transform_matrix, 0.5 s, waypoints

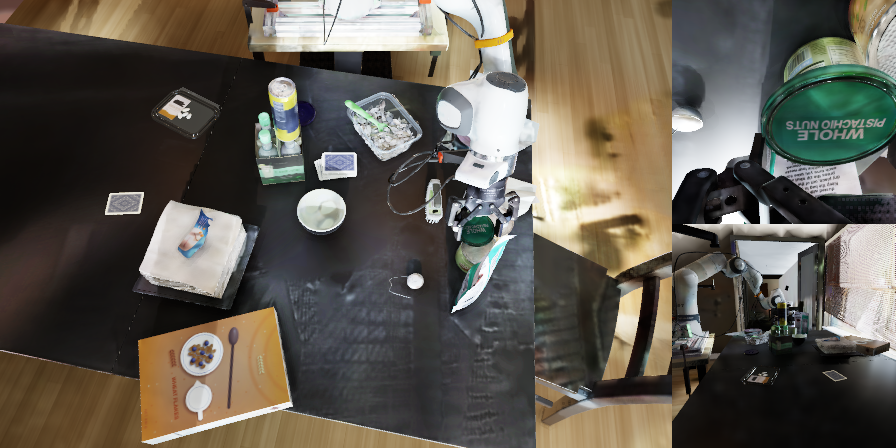R 777 273 96, 46 5 -89, -10 100 0, 85. Camera 1186 -33 950, -46 0 -89, -1 100 0
matrix: -0.885 -0.097 0.456 0.777 -0.085 0.995 0.046 0.273 -0.458 0.002 -0.889 0.096; gripper: 0.085

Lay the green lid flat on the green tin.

matrix: -0.888 -0.099 0.449 0.796 -0.089 0.995 0.043 0.283 -0.452 -0.002 -0.892 0.088; gripper: 0.045
